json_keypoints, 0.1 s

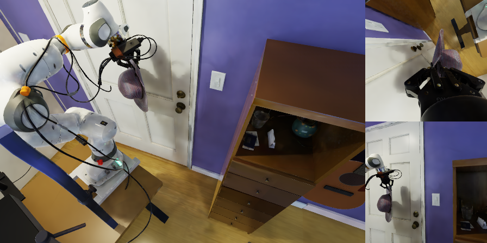R -47 361 -184, 17 30 -94, -47 -81 -35, 18. Camera 651 -211 404, -37 53 -76, 82 57 0
{"arm": {"points": [-67.8, 324.7, -71.1, -38.4, 376.5, -176.9, -55.8, 345.9, -190.1]}}

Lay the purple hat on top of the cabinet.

{"arm": {"points": [-7.6, 316.6, -21.8, 24.2, 340.3, -135.5, 8.1, 329.2, -140.6]}}
